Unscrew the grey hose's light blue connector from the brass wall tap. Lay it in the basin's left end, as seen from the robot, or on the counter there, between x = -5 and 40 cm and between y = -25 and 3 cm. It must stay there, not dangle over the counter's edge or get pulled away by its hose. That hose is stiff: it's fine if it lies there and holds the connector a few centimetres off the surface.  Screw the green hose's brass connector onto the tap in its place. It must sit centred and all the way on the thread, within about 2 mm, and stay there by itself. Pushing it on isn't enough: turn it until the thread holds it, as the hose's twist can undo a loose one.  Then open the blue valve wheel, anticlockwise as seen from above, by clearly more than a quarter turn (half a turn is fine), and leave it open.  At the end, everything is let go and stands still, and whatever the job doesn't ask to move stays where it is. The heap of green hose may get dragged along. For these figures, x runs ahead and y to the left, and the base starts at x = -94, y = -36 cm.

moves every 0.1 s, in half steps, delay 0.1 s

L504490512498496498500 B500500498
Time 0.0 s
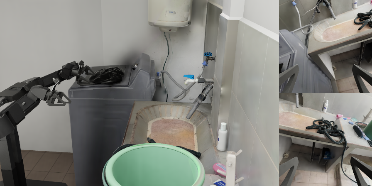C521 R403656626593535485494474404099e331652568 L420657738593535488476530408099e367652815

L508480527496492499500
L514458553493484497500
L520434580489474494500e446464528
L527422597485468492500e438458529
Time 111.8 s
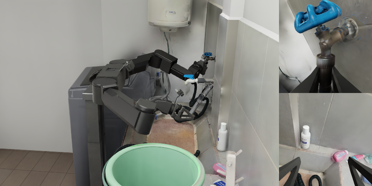C521 R564657584593534488498474404089e505623527 L618642777557496582578533447021e534621764

L497502512506494499490
L497502510506496501490
L497502510506498499490
L497502510506498499490
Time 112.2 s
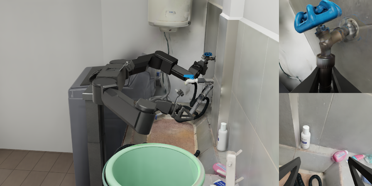C521 R564657584593534488498474404089e505623527 L618642777556496582579533448021e535622764

L497502510506496501490
L497502512506496501490
L497502512506498501490
L497502512506498501490
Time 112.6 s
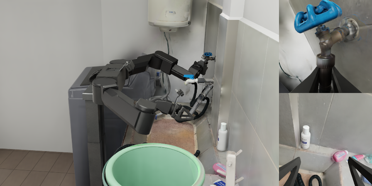C521 R564657584593534488498474404089e505623527 L618642777556496583579533448021e535622764

L497502512506496499490
L499500506506498499490
L502500500506498501490
L502500500506498501490
L502498500508498499514
L502500502508498499500
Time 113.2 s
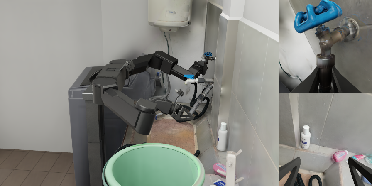C521 R564657584593534488498474404089e505623527 L618641777556496583579533449026e535622764

L502500500508500499500
L500506500504500502493
L495522505505498505491
L497524504503498506494
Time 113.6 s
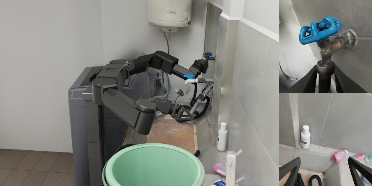C521 R564657584593534488497474404089e505623527 L619638777556492583580531449030e535622763

L496520502503498506494
L496518502503500506495
L496522502500500504505
L496520502
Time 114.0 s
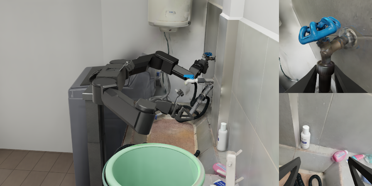C521 R564657584593534488497474404089e504623527 L619638777556490582580532450030e536622763

L496520502
L496520502
L496520502
L496520502
L496520502
L496520502
L496520502
L496520502
L498514504499500506490
L500508504
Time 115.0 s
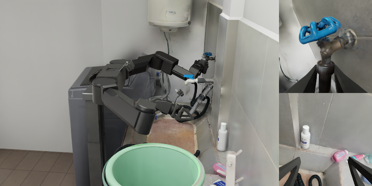C521 R564657584593534488497474404089e504623527 L619638777556490582580532450030e536623763

L500508504501498506490
L500508502500496504490
L500508504500492504490
L500510504500490504490
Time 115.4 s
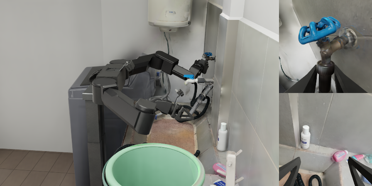C521 R564657584593534488497474404089e504623527 L619638777553492584581533452030e537623762

L500510504502488504490
L500512504502488504490
L501510506500488502490
L500510504500488502490
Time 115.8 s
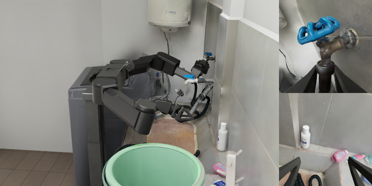C521 R564657584593534488497474404089e504623527 L619638777547490587584534458030e539624760

L500510504500490504490
L500512504500492504490
L500508504500496504490
L500510504
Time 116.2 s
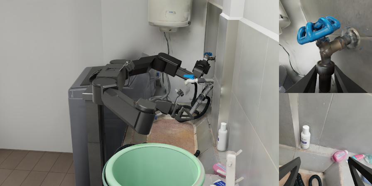C521 R564657584593534488497474404089e505623527 L619638777545489589586534461030e540625758

L500510504
L500510504
L498510504
L498510504
L500510504
L500510504
L498510504498498504525
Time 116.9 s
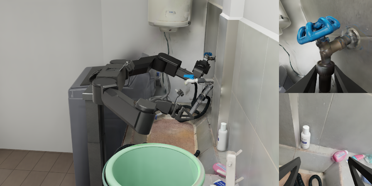C521 R564657584593534488498474404089e505623527 L619638777545489589586534461030e540625758

L498510504498498504525
L498506502500498500517
hold
hold
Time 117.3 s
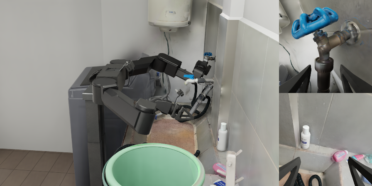C521 R564657584593534488497474404089e504623527 L619641778544491590585536462053e540626758

L502494498
L502494498
L500494496496504500505
L500496496494508503505
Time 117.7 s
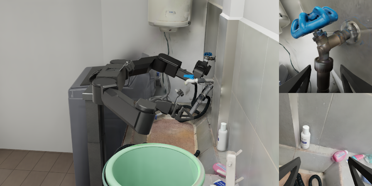C521 R564657584593534488497474404089e504623527 L619640777544491589585536462055e539626759

L495500493488518503513
L487506495483526506510
L483506496481530508513
L485498492481532506508e435524564
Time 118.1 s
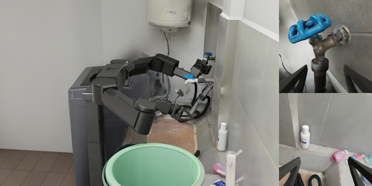C521 R564657583593534488497474404089e504623526 L620640774561502579574535443072e531628767

L485488492478534505508e431520563
L480490500477532507505
L478474503482532504506
L480472500482532502500
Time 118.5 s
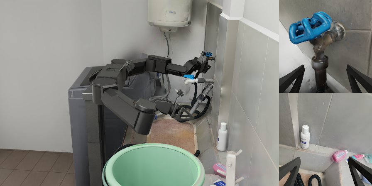C521 R564657583593534488497474404089e504623526 L619639774575515564558530424080e521630777

L480476500482530504505
L480476502482530504500
L481472506482530502505
L479474511482528504500
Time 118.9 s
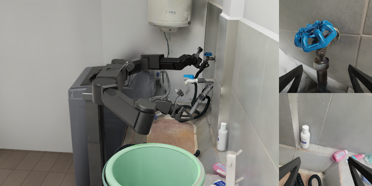C521 R564657583593534488497474404089e504623526 L617636772588528538534519408086e508629785

L483472512486528502500
L487472512488530497500
L494474521489528493500
L498476534491524491500
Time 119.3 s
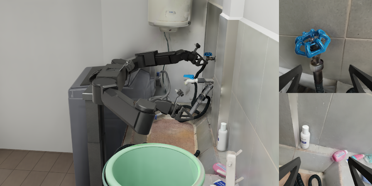C521 R564657583593534488497474404089e504623526 L616631770595528510508511401087e499627788

L500478536489524491500
L502478536491524489500
L505478540491524489500
L505480540489524491500
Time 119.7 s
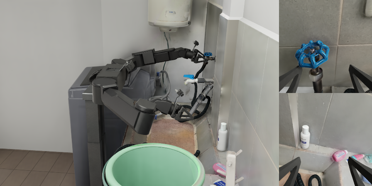C521 R564657583593534488497474404089e504623526 L617628770597522487486505401087e495627789

L505478544489524491500
L509474541489524489500
L516474534489524489500
L522470517489526489500
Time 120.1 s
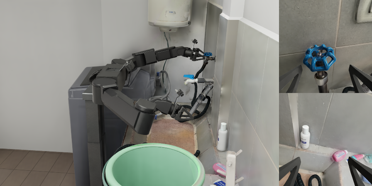C521 R564657583593534488497474404089e504623526 L618625773591515461460501408087e499627788

L524472515491518493500
L522478517494510497500e542486483
L516480512496508497500e534484484
L513488510498508498500
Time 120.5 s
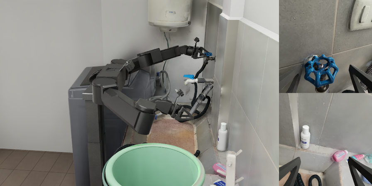C521 R564657583593534488497474404089e504623526 L621622773587511451451499413087e506627785

L511494507
L513490505498504498500
L510488499500510498500
L513488505
